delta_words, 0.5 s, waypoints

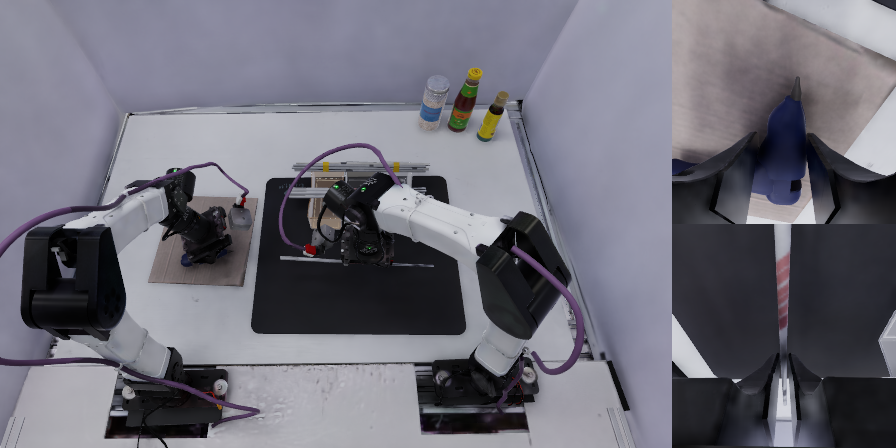R 81 768 327, 0 100 0, 6 0 100, 6. L -306 827 381, 31 95 7, 33 -4 -94, 37. Camera 857, -2 88 48, 100 2 0

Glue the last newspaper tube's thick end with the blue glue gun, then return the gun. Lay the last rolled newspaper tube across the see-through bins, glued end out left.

R right 6 up 28 away 94 tipnear 1 ccw 3 tipright 1 close 3 L right 90 up 100 near 10 tipnear 4 ccw 29 tipleft 5 close 37
